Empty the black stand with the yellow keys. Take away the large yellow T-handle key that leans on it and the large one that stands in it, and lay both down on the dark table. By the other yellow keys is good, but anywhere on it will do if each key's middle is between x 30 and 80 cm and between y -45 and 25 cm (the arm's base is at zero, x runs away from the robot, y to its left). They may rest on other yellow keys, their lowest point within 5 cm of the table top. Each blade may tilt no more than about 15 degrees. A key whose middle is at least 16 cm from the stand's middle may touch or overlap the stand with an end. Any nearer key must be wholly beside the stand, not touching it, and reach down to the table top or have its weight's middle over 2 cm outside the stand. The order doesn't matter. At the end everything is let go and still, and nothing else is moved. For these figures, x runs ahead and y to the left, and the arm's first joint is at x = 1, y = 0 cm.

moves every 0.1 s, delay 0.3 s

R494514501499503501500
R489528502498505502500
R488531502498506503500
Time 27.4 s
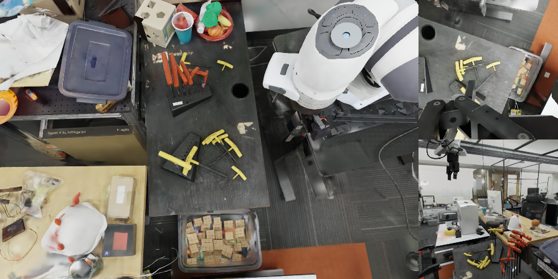C573 R551663317511599507540502408088e640592383

R486537504498508503500
R484540504498509504500
R485534505498508503500
R485536505498509504500
R483538505497509504500
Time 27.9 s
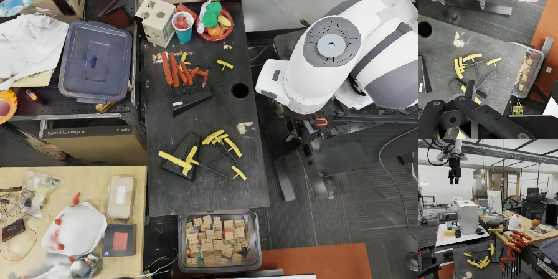C573 R548672317509599505536501407088e639592382

R485534505498509504500
R484537505498509504500
R483539505498509504500
R484535505498509504500
R483538506498509504500
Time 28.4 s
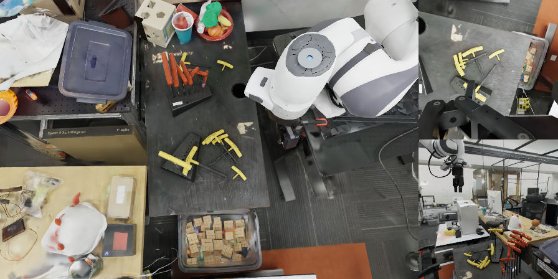C573 R542686317506600502528500404088e637592381

R482540506498509504500
R483537505498509504500
R483539506498509504500
R481541506498509504500
R482538506498509504500
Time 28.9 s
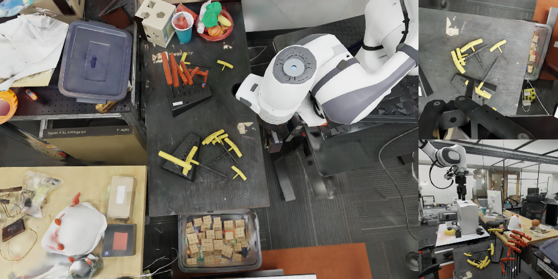C573 R536700318501600498519498402088e632592379

R481540506498509504500
R480542506499509505500
R481539506499509504500
R481541507499509504500
R479543506498509504500
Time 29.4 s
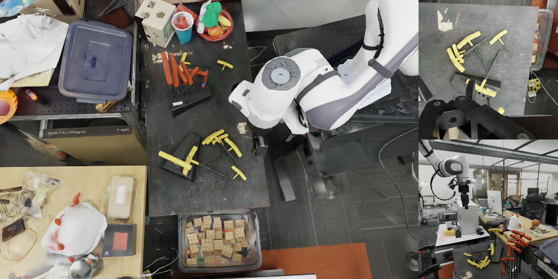C573 R531714318497600494509495401088e623592376

R480541507499509505500
R480543507499509504500
R479544506498509504500
R480542505498509504500
R479544505498509504500
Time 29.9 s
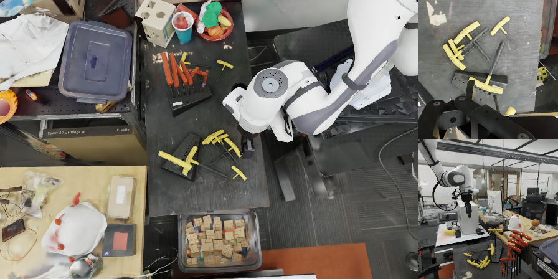C573 R525729320492599492500492400088e611595372

R478545505498509505500
R478544504498509505500
R477545502498509504500
R476546499497509504500
R475545498497509504500
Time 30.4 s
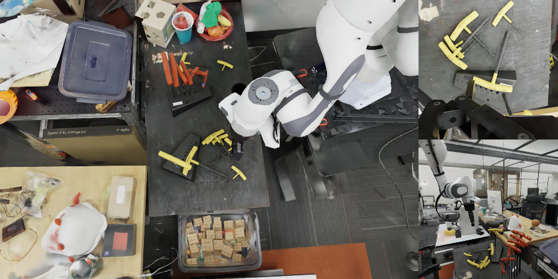C573 R519745322486599491490489401088e597600368

R474546498497509505500
R474547499498509505500
R474546498498509505500
R479535498499507503500
R480530497499506503500
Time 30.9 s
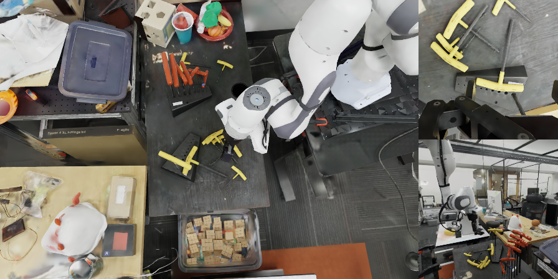C573 R512761323480597489480485403088e584610363

R481524498499505503500
R482521499499505503500
R485519499499505503500
R486516499499505503500
R488513498499505503500
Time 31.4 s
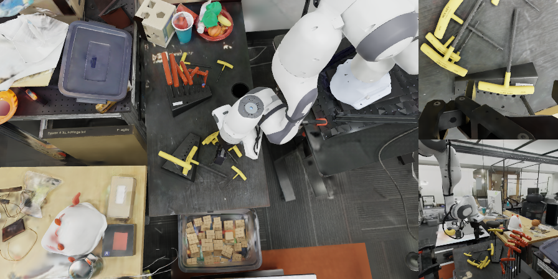C573 R507774323477597489474483405088e575620356

R489511498499504502500
R489510498499504502500
R489509499499504502500
R489509500499504502500
R491507500499503502500
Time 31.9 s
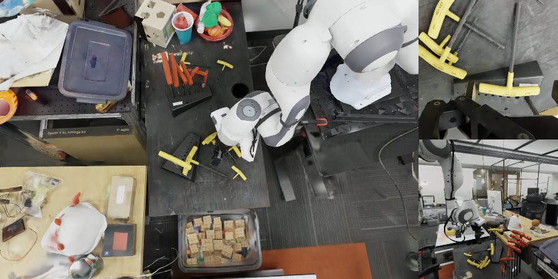C573 R505779323474596489471481406088e571625353

R492504500499503502500
R493502500500503501500
R494500500
R494499499
R495499499
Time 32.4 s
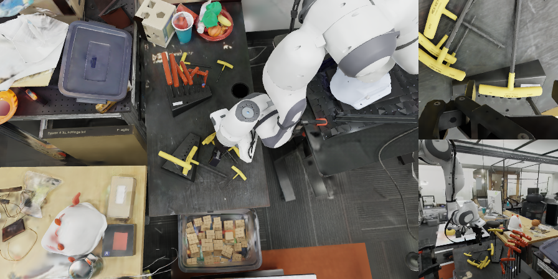C573 R504782323473596488470480407088e570628352

R496500499
R498501500
hold
hold
hold
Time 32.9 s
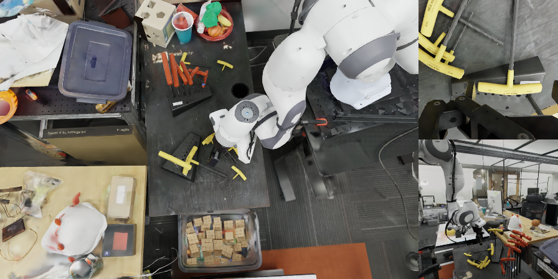C573 R502782323472595489468480407088e570628352

hold
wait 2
R496513495500500500460
R491526491500500499460
R488533488500500499460
R485542485499500499465
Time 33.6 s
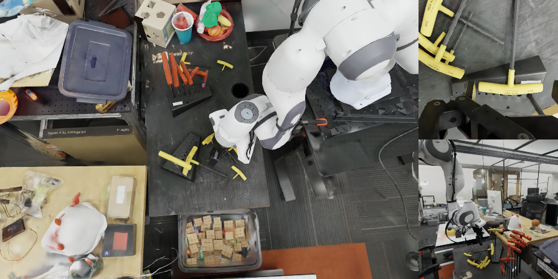C573 R502782323472595489468480407087e569629351

R484544484499501499475
R484543484499501500485
R486535487499501500495
R488529489
R489524491
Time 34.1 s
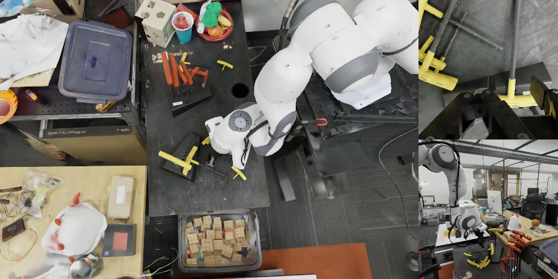C573 R498793320473596490467481407043e565638348

R491520493
R492518494
R494515494
R495513495
R496512495
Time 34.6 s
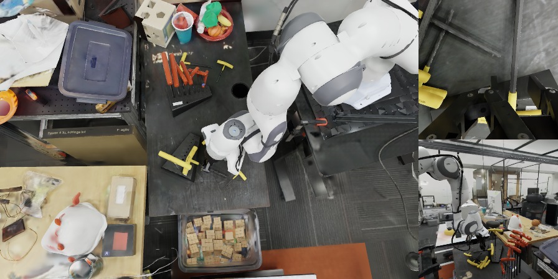C573 R495803318473596490467481408040e562649345

R496511496
R497511496
R498509496
R498506497
R499503497
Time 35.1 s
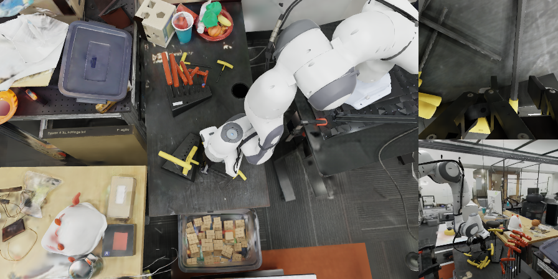C573 R493808317473596490467481408040e561653345

R500501498
R500501498
R501501498
hold
hold
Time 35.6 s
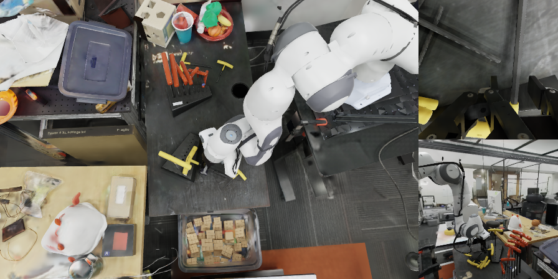C573 R493809316472596490467481408040e560655344

hold
hold
hold
hold
R500499500500499500460
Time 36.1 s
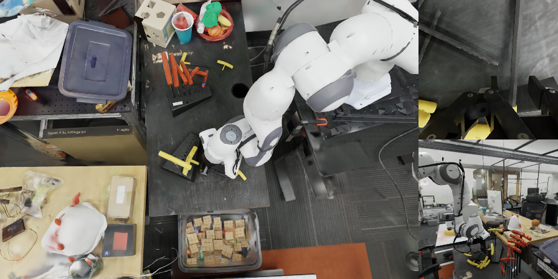C573 R493809315473596489467480408040e560655344

R500499500500499500460
R500499500500499500463
R500499500500499500473
R500499500500499500483
R500499500501499500492
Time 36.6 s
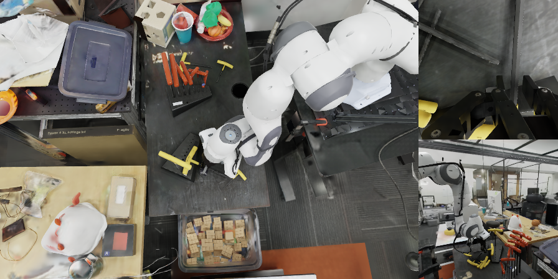C573 R493809316473596489466480408022e560655345

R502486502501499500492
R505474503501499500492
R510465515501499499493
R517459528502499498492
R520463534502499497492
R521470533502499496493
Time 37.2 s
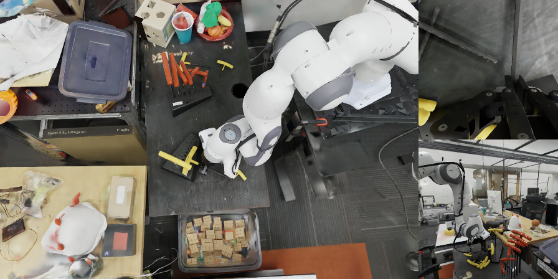C573 R492808316473596489466480408008e560654346

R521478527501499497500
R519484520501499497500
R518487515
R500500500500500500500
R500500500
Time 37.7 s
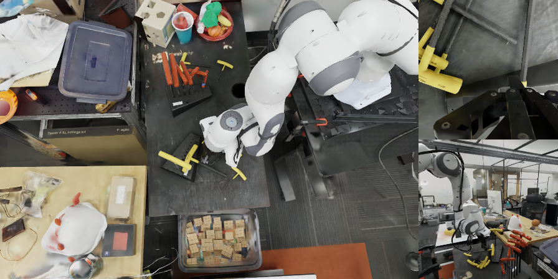C573 R495800325474596490465482408000e560645351

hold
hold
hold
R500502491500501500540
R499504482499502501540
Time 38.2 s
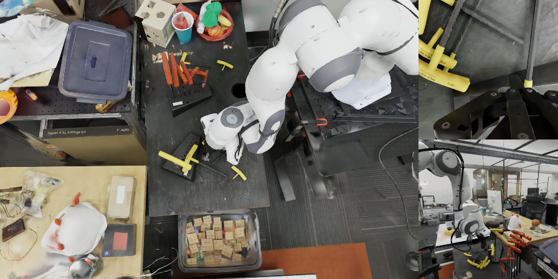C573 R495799327475596491465482408000e560644352

R497510477499502501537
R495514476499503501527
R495517479499504501518
R494518485499504501509
R494517490499504501500
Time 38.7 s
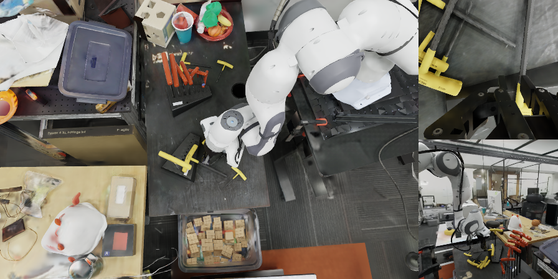C573 R495800323475596489466481408027e560645351

R494515494500504501500
R494513496500503501500
R494511495500503501500
R494511495500503501500
R495510496500503501500
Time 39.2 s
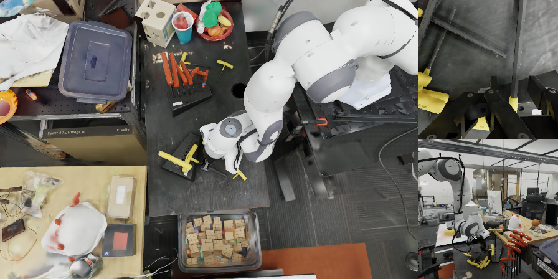C573 R494806319475596489466480408040e560651348

R496508496500503501500
R497505497500503501500
R498503497500503501500
R498501497500503501500
R499500497500503501500
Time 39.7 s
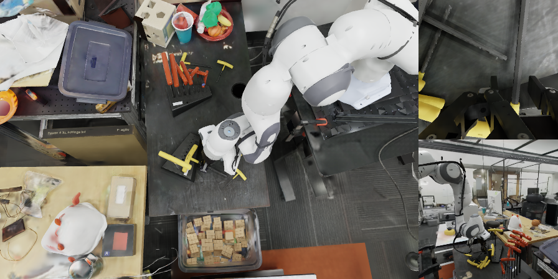C573 R493809318474596489466480408040e559654348

R499500498500503501500
R499500498
hold
hold
hold
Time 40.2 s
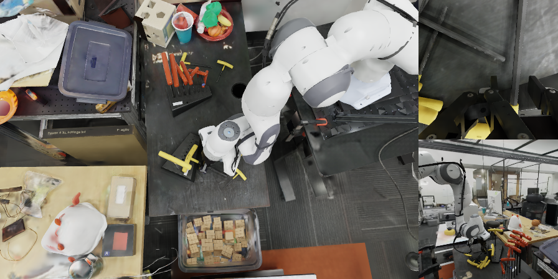C573 R493809317474596489465480409040e559655347

hold
hold
hold
hold
hold
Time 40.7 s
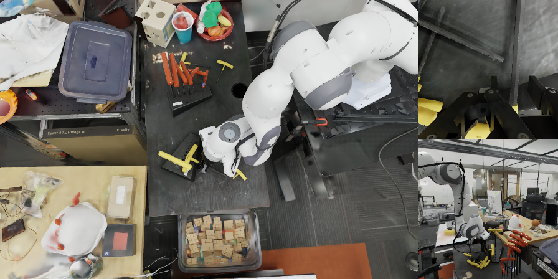C573 R493810317473596490464480409040e560655346

R501500500500500500460
R501500500500500500460
R501500500500500500463
R501500500500500500473
R501499500500500499483
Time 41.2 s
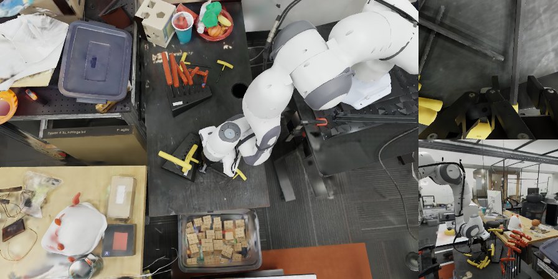C573 R492810318473596490464480409032e559655346

R501499500500500499492
R503487501500500499492
R506474502500500499492
R511466514
R518459527501500497492
R520463533501500497492
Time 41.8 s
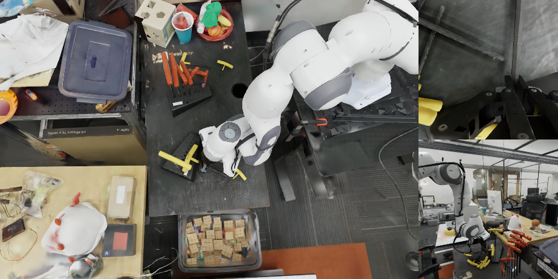C573 R492809317473596490464480409008e560654346

R520469533501499496492
R518476527501498497492
R516481521501496497492
R514484515500496498492
R512485512500496498492
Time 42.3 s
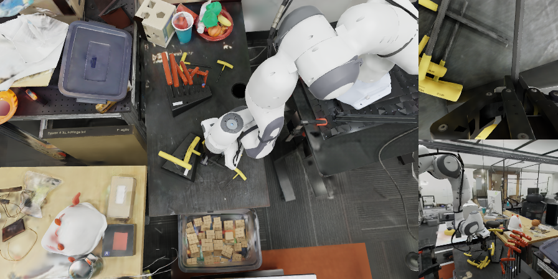C573 R495802325474596491460481410008e561647349

R511485511500496498492
R510485510500495498492
R510485510500495498492
R508486508500495499492
R508487505499496499492
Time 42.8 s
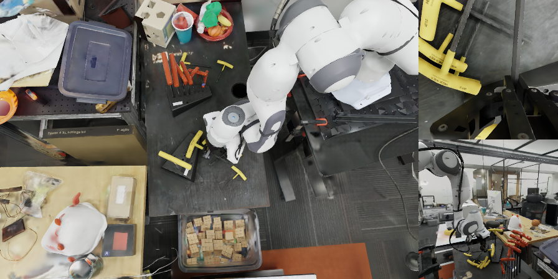C573 R497800330475597492459483410008e561644352

R507488503499496499492
R506488502499496499492
R505488501499495499492
R505488501499495499492
R505489502499496499492
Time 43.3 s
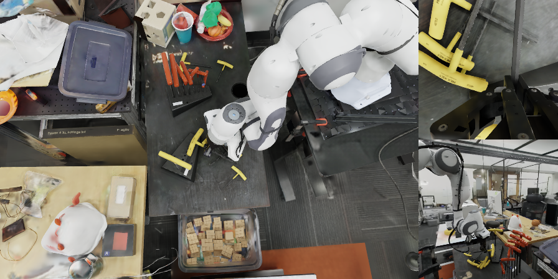C573 R498800332476597493459483410008e561642353

R504492503
R503495502
R502499500
R501502498
R500503498
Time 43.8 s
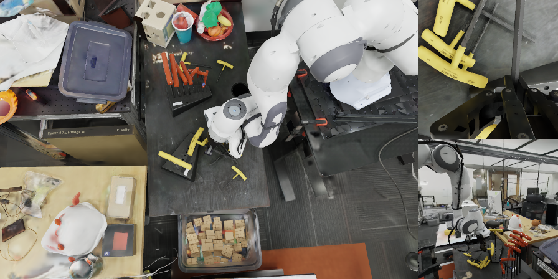C573 R499796332477597491463482409008e561640356

R500503499
R499503500
R498503500
R498502500
R498502500
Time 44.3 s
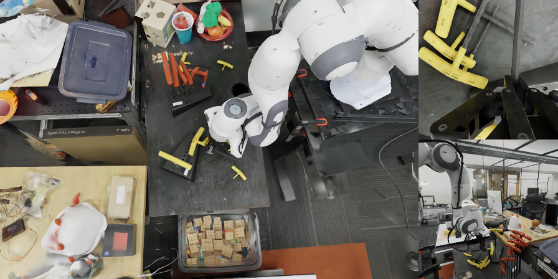C573 R500796332477597490464482409008e561639357

R497502500
R497502500
R503503514501501499492
R510503527502501498492
R513503533502500497492
R519503541502500496492
R523501544502499496492
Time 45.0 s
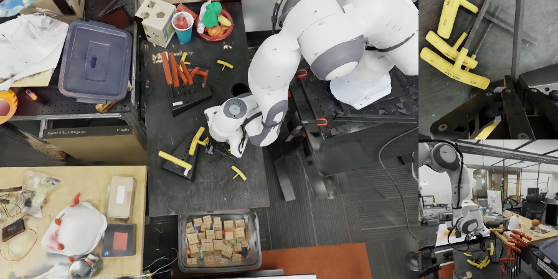C573 R500796333478597491463483409008e561639357

R522499542502499496492
R524496542501499496492
R524494542501498496492
R524492539501498496492
R525492541501499496492
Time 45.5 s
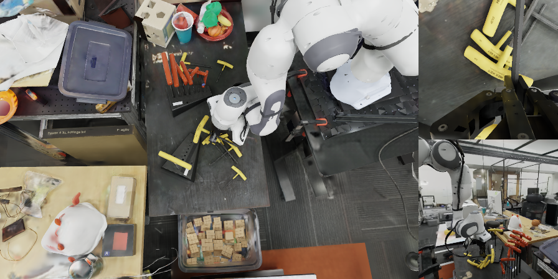C573 R505800348483598495461488408008e559638363

R525492542501499495492
R525492540501499495492
R525493541501498495492
R525494542502498495492
R525495540502499496492
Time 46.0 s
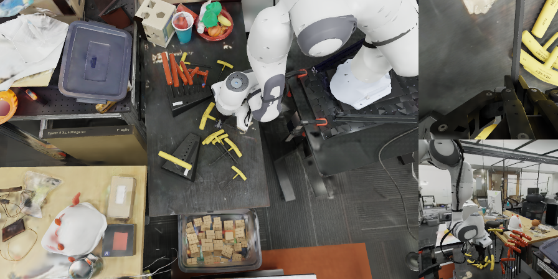C573 R511800363488599497461493408008e558637372

R523504536501499496492
R520511529501499496492
R517515523500499497492
R513516517500498498492
R509519510
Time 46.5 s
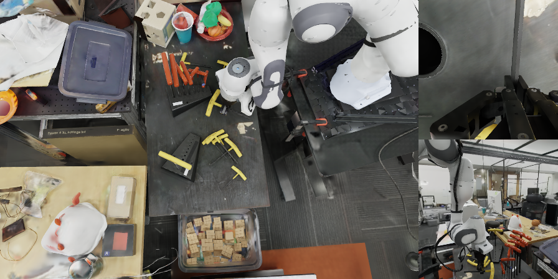C573 R518802378494600500461498408008e558636379

R504520505500499499492
R499519502
R497518502
R497517502
R497515502
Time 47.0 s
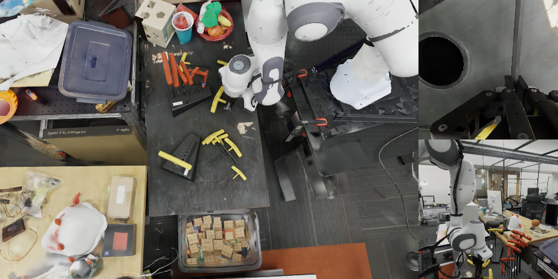C573 R523806384498600502462501408008e557639382

R497515502
R497514502
R497512501
R496509501
R496506501
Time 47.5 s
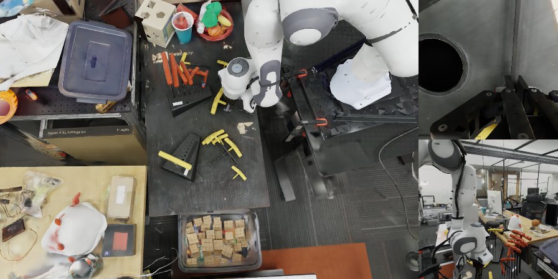C573 R523811384499600502462501407008e555643382

R496504501
R497504501
R497504501
R498504501
R499503501
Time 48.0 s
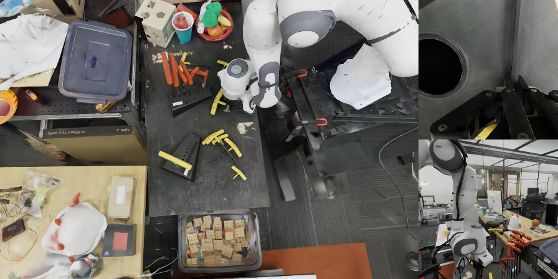C573 R523813384499600502462501407008e554645382

hold
hold
hold
hold
hold
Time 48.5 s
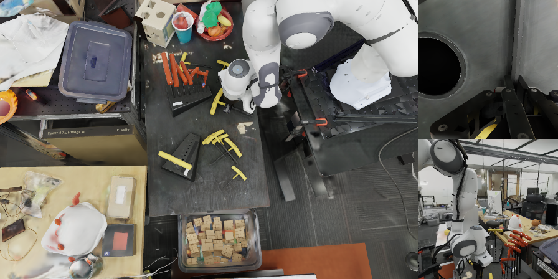C573 R522814384497600501462500407008e554646382

hold
R500499498
R500499498500500499532
R500499498500500499532
R501498499500500499531
R501498499500500499521
